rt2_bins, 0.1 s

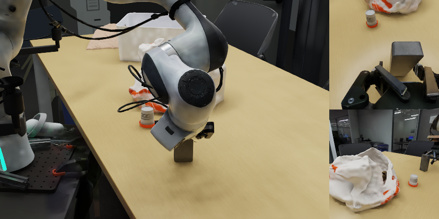R 491 -86 73, -7 73 -68, 100 5 -4, 72. Camera 471 -1087 591, -2 92 -40, 100 2 0

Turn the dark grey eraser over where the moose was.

0 128 128 128 128 128 128 47
